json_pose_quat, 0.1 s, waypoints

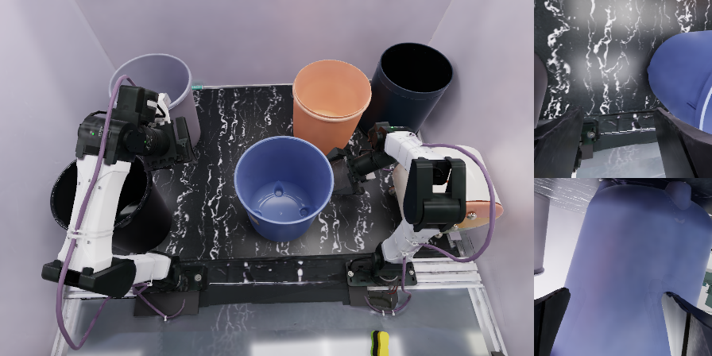R 259 -161 131, -7 76 -65, -94 -27 -22, 87. L 225 227 312, 49 -19 -85, 6 -97 25, 65. Camera -160 20 937, 47 0 -88, -2 -100 -1
{"right": {"position": [0.259, -0.161, 0.131], "rotation": [0.327, -0.753, 0.506, 0.264], "gripper": 0.087}, "left": {"position": [0.225, 0.227, 0.312], "rotation": [0.115, 0.959, 0.062, 0.250], "gripper": 0.065}}

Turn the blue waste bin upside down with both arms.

{"right": {"position": [0.231, -0.154, 0.124], "rotation": [0.319, -0.731, 0.525, 0.297]}, "left": {"position": [0.240, 0.199, 0.285], "rotation": [0.164, 0.959, 0.124, 0.194], "gripper": 0.072}}
